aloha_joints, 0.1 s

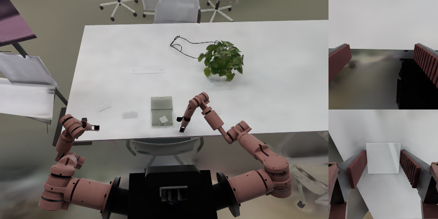R joints -41 92 72 -62 25 100 -37, 437 -124 13, 3 10 -99, 95 -31 0, 48. L joints -111 -74 100 -140 -29 137 -48, 385 453 140, 27 2 -96, 2 -100 -2, 81. Camera -112 32 1236, 49 -3 -87, -5 -100 1
[-1.931, -1.299, 1.740, -2.444, -0.512, 2.384, -0.843, 1.00, -0.716, 1.606, 1.261, -1.077, 0.432, 1.740, -0.652, 0.59]

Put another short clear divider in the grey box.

[-1.931, -1.299, 1.740, -2.444, -0.512, 2.384, -0.843, 1.00, -0.871, 1.504, 1.307, -1.320, 0.554, 1.708, -0.653, 0.53]
